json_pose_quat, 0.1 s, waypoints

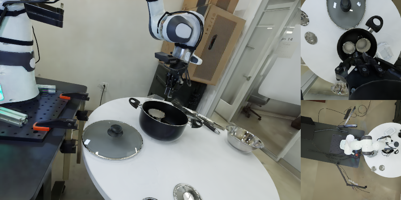R 565 102 202, 0 0 -100, -15 99 0, 25. Camera 278 -511 411, 30 88 -37, 94 -20 28
{"arm": {"position": [0.565, 0.102, 0.202], "rotation": [0.002, -0.077, 0.997, -0.001], "gripper": 0.025}}

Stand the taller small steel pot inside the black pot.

{"arm": {"position": [0.561, 0.101, 0.206], "rotation": [-0.002, -0.081, 0.997, 0.001]}}
